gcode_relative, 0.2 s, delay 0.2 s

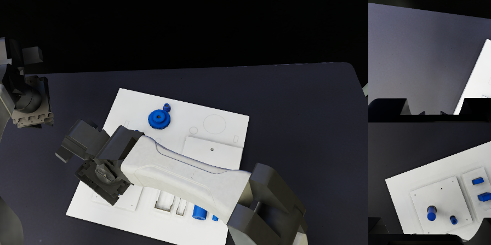R 257 126 86, 21 28 -94, 77 -63 -2, 46. L 411 295 137, 41 5 -91, 11 -99 0, 24. Camera 2 10 820, 49 -5 -87, -9 -100 0

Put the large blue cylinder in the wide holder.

T1 G91 G1 X-17.2 Y-46.5 Z-12.6 A0.0 B-0.1 C-14.7 S43.1
